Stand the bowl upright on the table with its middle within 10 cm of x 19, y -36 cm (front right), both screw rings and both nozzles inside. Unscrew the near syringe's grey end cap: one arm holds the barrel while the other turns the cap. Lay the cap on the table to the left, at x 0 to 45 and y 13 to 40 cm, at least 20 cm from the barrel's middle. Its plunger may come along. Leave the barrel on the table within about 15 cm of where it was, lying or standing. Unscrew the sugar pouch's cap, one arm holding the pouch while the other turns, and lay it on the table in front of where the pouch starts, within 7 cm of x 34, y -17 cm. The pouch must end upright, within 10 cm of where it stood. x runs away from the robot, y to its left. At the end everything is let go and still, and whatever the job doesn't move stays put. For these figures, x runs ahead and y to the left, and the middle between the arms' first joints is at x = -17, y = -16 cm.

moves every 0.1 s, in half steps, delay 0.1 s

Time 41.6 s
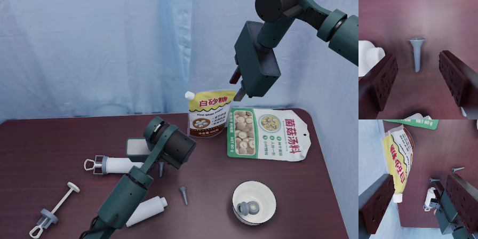C559 R533666367475597498510500401044e591592306 L486718343500598520600500500036e455671265

hold
L500524500500504500491
L498548502500506498491
L498546502
L498538500
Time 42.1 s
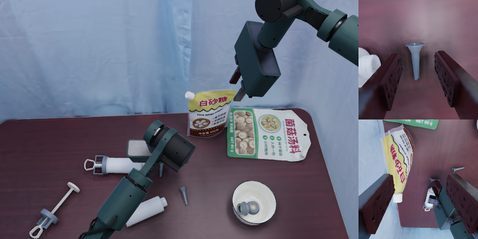C559 R533666367475597498510500401044e591592306 L486722344501598522600500498028e454673265

L500530502500502500500
L500528502
L498516502500500500473
L498504500500500500473
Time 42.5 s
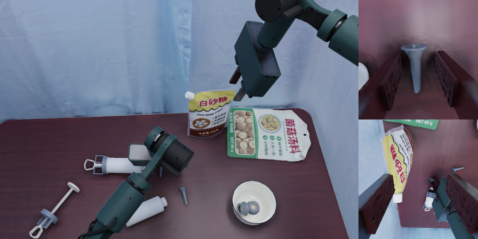C559 R533666367475597498510500401044e591592306 L486729344501598522600500497012e453674265

L500500500500500500488
L500500500500500500490
L500500500500500500490
L500500500500500500490
L516478491502512500490
L531454484504524498490
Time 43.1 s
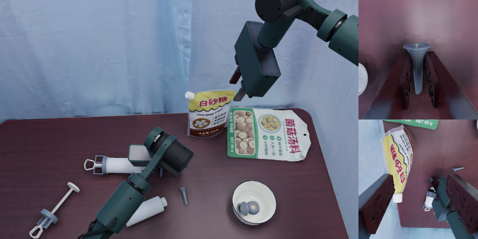C559 R533666367475597498510500401044e591592306 L486728344501598522600500495011e453674264

L551432473506540496490
L568416463508552496490
L576430460512564495490
L578446458512574493490
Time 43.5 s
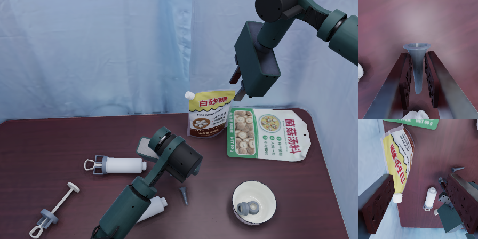C559 R533666367475597498510500401044e591592306 L499713338512596525592499461011e456674262

L574470458512574493490
L568486463512574493490
L572496458512574495490
L580498456512572495490
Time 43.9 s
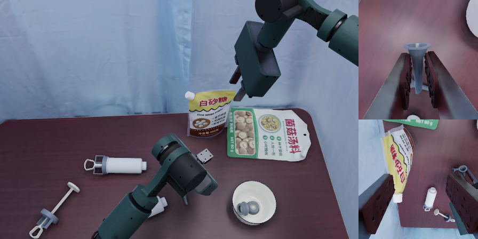C559 R533666367475597498510500401044e591592306 L515707329531593522555501416011e455676261

L593498449508550494490
L605496443504530496490
L603510445502516498490
L597522451
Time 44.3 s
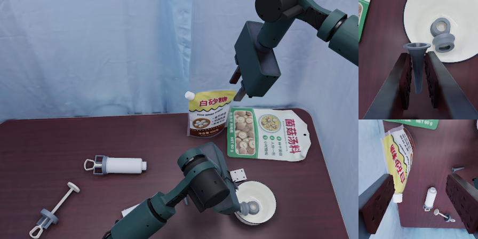C559 R533666367475597498510500401044e591592306 L539708316541590514522506403011e459673261

L563546473
L530566496
L512558503
L508540502e509500488
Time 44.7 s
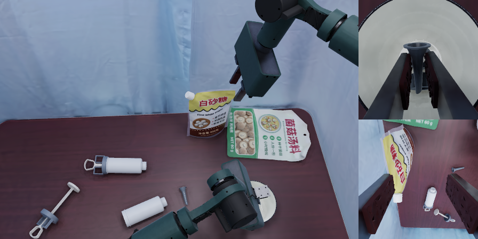C559 R533666367475597498510500401044e591592306 L549717313541590515522506403011e463671258

L504520500500500500516e511498489
L502506498500498500517
L500502500500500500508
hold
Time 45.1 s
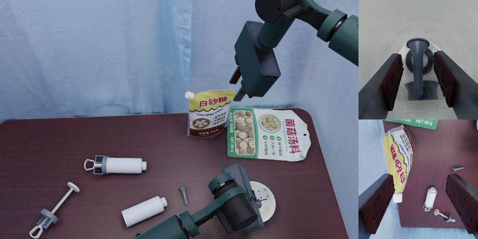C559 R533666367475597498510500401044e591592306 L549721313541590515522506403026e464672257

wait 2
L494472498
L488442495
L470436500502516506509
L454438506505534510509
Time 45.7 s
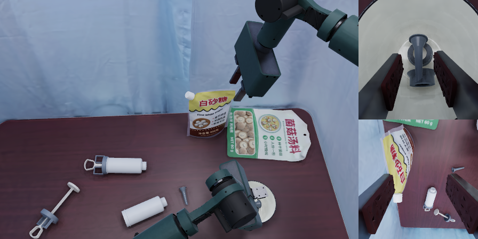C559 R533666367475597498510500401044e591592306 L546715312540591514520506402029e463671258

L437464515507554516500
L425492518509570522500
L421496522511572523500
L423498524511572521500
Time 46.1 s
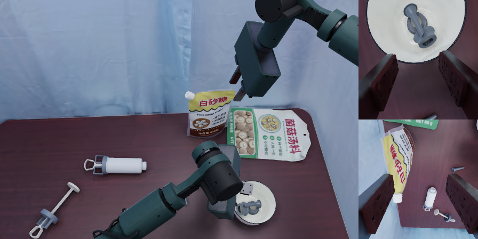C559 R533666367475597498510500401044e591592306 L533708315531595503473512405035e459667268

L423506524509572522500
L421510524509572522500
L421522524511572523500
L423536524511572523500
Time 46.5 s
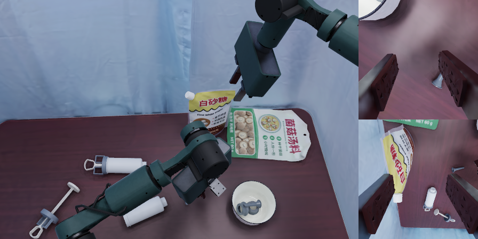C559 R533666367475597498510500401044e591592306 L514711320512599498419509443035e450663278

L437536519507558518500e480510505
L449532515505544514500e488516495
L476520505502522506500
L496504500
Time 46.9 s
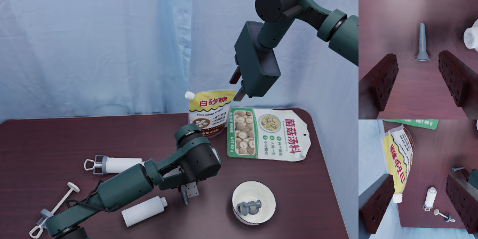C559 R533666367475597498510500401044e591592306 L503717323501600501404501474035e446663280

hold
hold
hold
L498524498500502500492
L496548494502502500492
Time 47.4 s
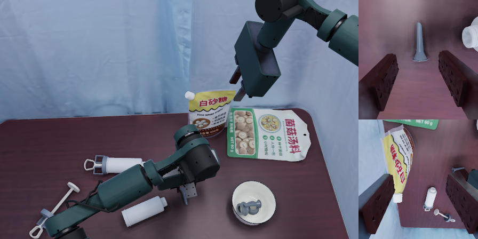C559 R533666367475597498510500401044e591592306 L503718323501600501403501474033e446664280

L496550494
L498540496500502502500e511520477
L498532498e515516477
L500530496
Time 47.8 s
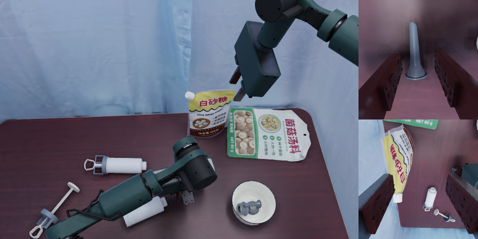C559 R533666367475597498510500401044e591592306 L502729323500600501403500475028e446668276

L500516498500500500472
L500504500500500500472
L500500500500500500488
L500500500500500500493e509504490
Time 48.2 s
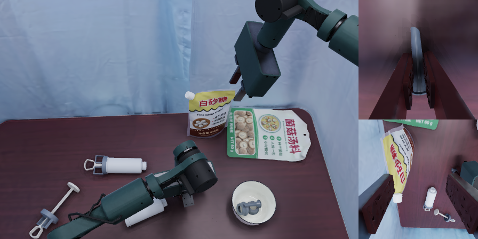C559 R533666367475597498510500401044e591592306 L502731322500600501403500475008e446670275

L500500500500500500493e509504490
L502500498498500500493
hold
hold
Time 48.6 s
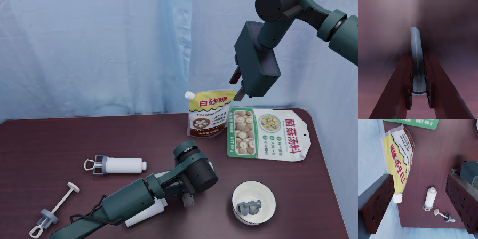C559 R533666367475597498510500401044e591592306 L502731323500600501403500475008e447670274

hold
L512476497
L524448495
L547424490500496496493
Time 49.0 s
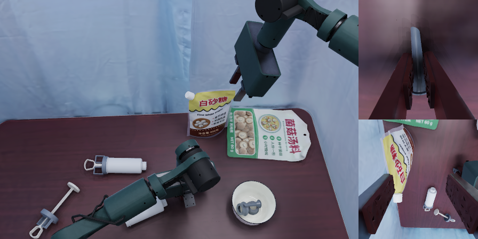C559 R533666367475597498510500401044e591592306 L504726321499600500403499475008e450667274

L565406485500490492493
L587420480501474482493
L605440477501458474493
L607466475502452468493e544504456
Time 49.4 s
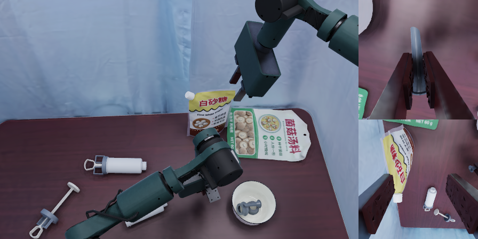C559 R533666367475597498510500401044e591592306 L520710318509600502409509460008e458662273

L605486475502448466493
L597506475500452470493
L589518479499458472493
L559546489499474482493
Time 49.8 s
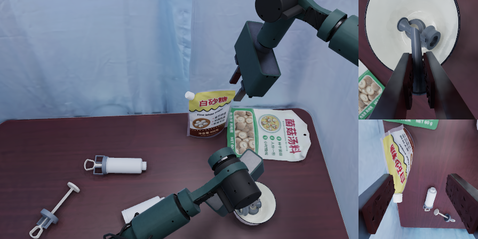C559 R533666367475597498510500401044e591592306 L542708314531594511436529429008e465665263

L528570497500492494493
L514556503
L508540502
L504520500498500500519
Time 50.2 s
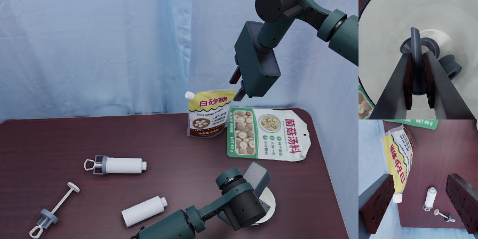C559 R533666367475597498510500401044e591592306 L549720313536592514443534425008e466668259

L500506500498500500519
L498502502500500500510
hold
hold
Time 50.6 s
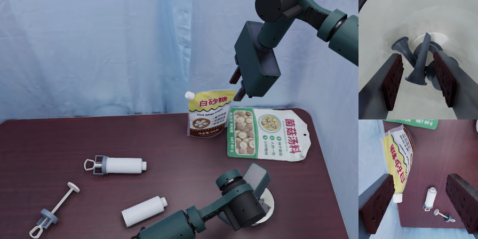C559 R533666367475597498510500401044e591592306 L549721313536592514443533424026e466668259

hold
L496474498
L490446495
L469426516504504498514
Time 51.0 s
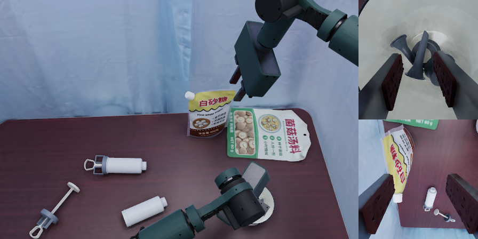C559 R533666367475597498510500401044e591592306 L547716313535593513444532424026e465668260

L450414535506508496514
L435428557510510495500
L424444570512512495500
L418450576512512495500
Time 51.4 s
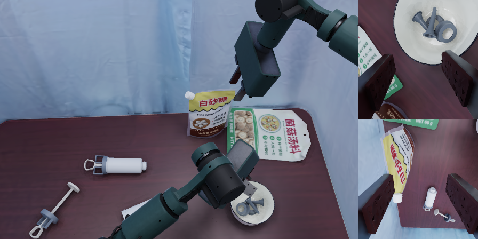C559 R533666367475597498510500401044e591592306 L537701322540590516439539431040e461668264

L420448578512514493500
L420448576512514495500
L420446576514514495500
L420446576514514493500
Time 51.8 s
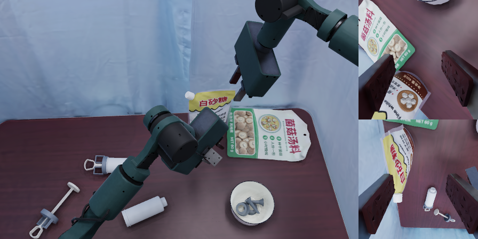C559 R533666367475597498510500401044e591592306 L517688340547586520433549444040e449667275

L420446576512512493500
L422448580514514493500
L424448582516516493500e431462551
L447462587523526487500e430464544
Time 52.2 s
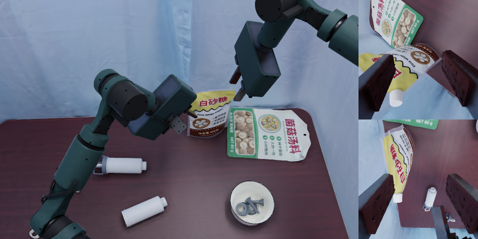C559 R533666367475597498510500401044e591592306 L502679355553582523431557456040e438662283

L469476595533536482500
L492494576529532483500
L513506555525528487500
L513502527514516493500
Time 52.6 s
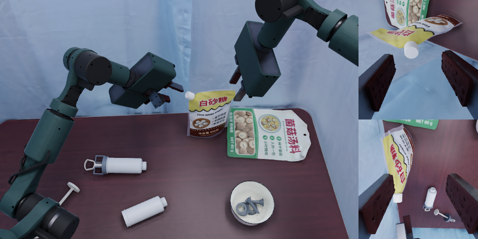C559 R533666367475597498510500401044e591592306 L497676373567570525431571488040e427656291

L500498506
hold
hold
hold
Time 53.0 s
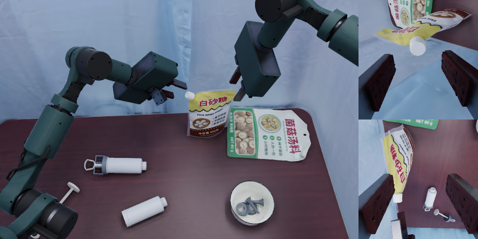C559 R533666367475597498510500401044e591592306 L499676374570567524432573494040e427653292

L514514501
L530528502498502498500
L528528503
L522522505
L520518505
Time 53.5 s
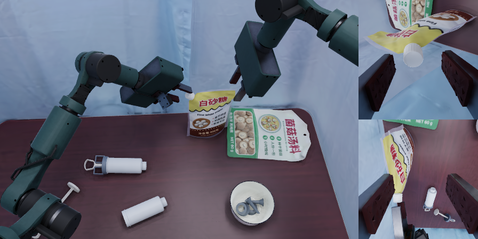C559 R533666367475597498510500401044e591592306 L503681375570567523432573493040e429653291

L520514507
L512510505500500500460
L504502500500500500460
L500500500500500500476
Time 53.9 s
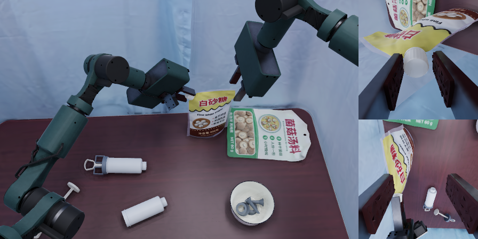C559 R533666367475597498510500401044e591592306 L506684376571567523433574493022e431651292

L500500500500500500481
L500500500500500500481
L500500500500500500481
L498482496
L496464494
L487476475
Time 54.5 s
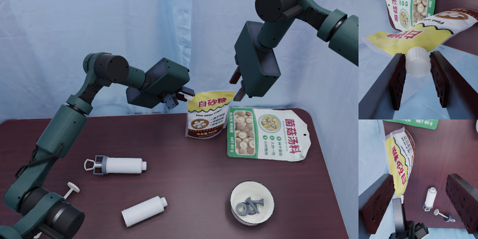C559 R533666367475597498510500401044e591592306 L505682375570567523432573493020e431652291

L476490457500498500490
L473502449
L475506449500498500490
R490508499500500506500 L484518465
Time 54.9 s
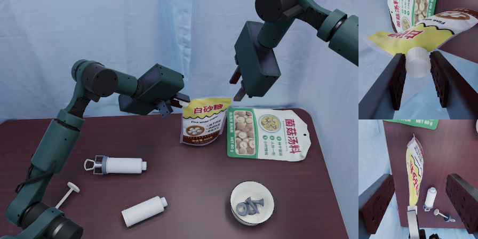C559 R533666367475597498510500401044e591592306 L500679365570567524432573493020e428662287

R480518497499500512500 L491526484
R480520495497500514500 L496526494
R480518497497500514500 L500526498
R488510499500500506500 L500514500
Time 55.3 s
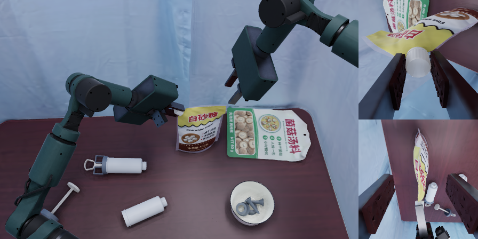C559 R530669367468595497510501400044e593593307 L499683363570567525432573492020e427667283

hold
hold
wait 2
R494526502500496500500
R488548503500494502500
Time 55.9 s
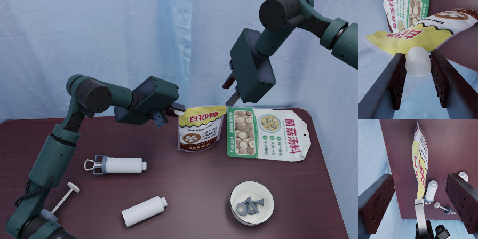C559 R529671367466594497511501401044e594595308 L499683363570567525433574493020e427668283

R484558499
R482556499
R482550497
R484544497
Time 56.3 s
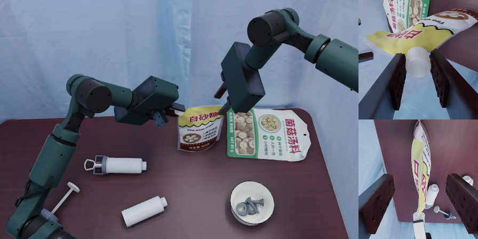C559 R524682367465594496513500401044e591602309 L499683363570567525433574493020e427668283

R492526498500498500460
R498508498500498500460
R500502502500500498472
R500502502500500498490
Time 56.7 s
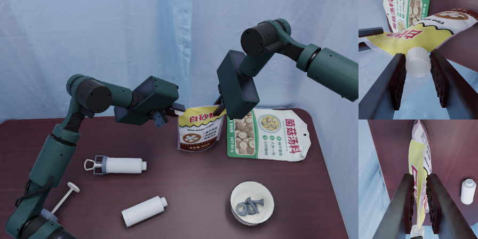C559 R523687366465594495514500401007e589606309 L499683363570567525433574493020e427668283

hold
hold
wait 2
L500502498480492497490
L500502498460486494490
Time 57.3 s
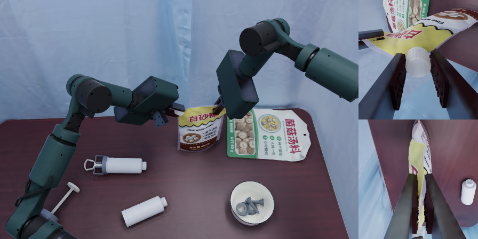C559 R523687366466594495513500401003e588606309 L499684364570567523434574487020e428665284

L502498498442476489490
L500496498431464488490
L502496498434454491490
L502496500438448493490
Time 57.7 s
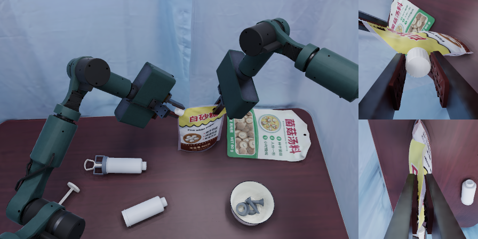C559 R523687366466594495514500401003e588606309 L499684363572569510447564443020e430658288

L500498500440448493490
L500498500442446493490
L500498498442446495490
L500500498440446495490
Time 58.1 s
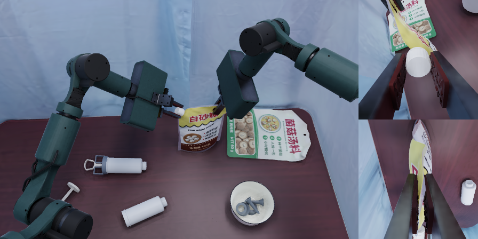C559 R523687366466594495514500401003e588606309 L499684363573568508484528405020e435656288

L500498500440444495490
L500498500442446495490
L500496498442446495490
L500498498440446495490
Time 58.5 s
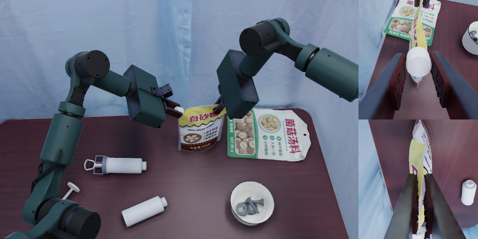C559 R523687366466594495513500401003e588606309 L499683363573568508533476409020e439654287

L492490500454458496490e504496500
L484482499468468496490e498500500
L472476497484484499490
L466468496
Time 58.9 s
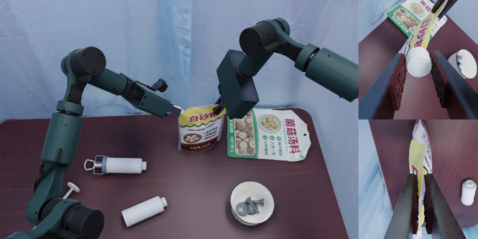C559 R523687366466594495514500401003e588606309 L496680362573568507552452429020e441653287

L480480499
L494494502
hold
hold
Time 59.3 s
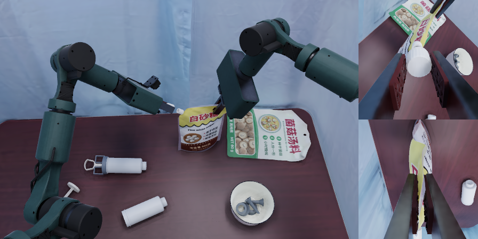C559 R523687366466594495514500401003e588606309 L493678362572569508552453429020e442654285

R500498500500500500537 L504510470503502514490
R500498500500500500537 L507518444506504530490
R500498500500500500523 L516546421508506548490
R502498500500500500505 L517568405511506561490
R508478500 L520594429509506553490
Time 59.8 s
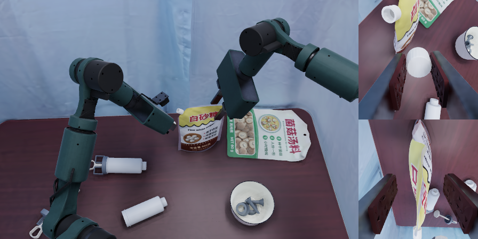C559 R523687366466594495514500401039e589605309 L495686346545589511562478424020e449661278

R516456501 L520618459506504542490
R522442503 L517626481504502534490
R522436503 L518626499505504528490
R520444503 L514608503505502522490
